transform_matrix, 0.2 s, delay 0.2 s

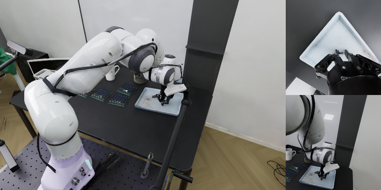R 647 -194 17, -1 1 -100, -75 66 2, 34. Camera -285 -437 862, 71 31 -63, 39 -92 -1
matrix: -0.658 -0.753 -0.012 0.647 -0.753 0.658 0.012 -0.194 -0.001 0.017 -1.000 0.017; gripper: 0.034

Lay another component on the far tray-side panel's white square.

matrix: -0.657 -0.754 -0.004 0.649 -0.754 0.657 0.003 -0.195 0.000 0.006 -1.000 0.015; gripper: 0.000
